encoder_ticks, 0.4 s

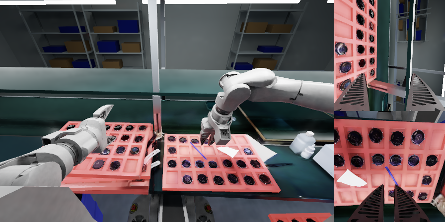R joints -17 -62 -76 -119 -30 32 78, 228 -163 111, 26 4 -97, -1 100 4, 27. L joints 129 -18 -10 -166 -96 20 53, 180 244 275, 93 -2 -37, 37 1 93, 119. Base. Camera -236 26 602, 84 0 -55, 0 -100 0
1853,1348,1181,689,1704,2410,2930,27,3511,1848,1938,154,952,2270,2655,119,0,0,2048

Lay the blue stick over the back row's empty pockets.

1960,1514,1077,971,1627,2762,2769,27,3511,1848,1938,154,952,2270,2655,119,0,0,2048
